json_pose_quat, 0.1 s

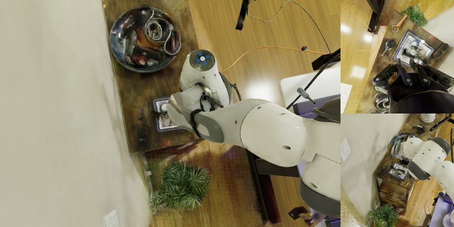R 468 -324 85, 9 7 -99, 90 42 11, 36. Camera 578 -98 1228, -4 -16 -99, -98 20 0
{"arm": {"position": [0.468, -0.324, 0.085], "rotation": [0.018, 0.534, 0.843, 0.054], "gripper": 0.036}}

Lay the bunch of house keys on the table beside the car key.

{"arm": {"position": [0.524, -0.316, 0.081], "rotation": [0.066, 0.323, 0.943, 0.030]}}
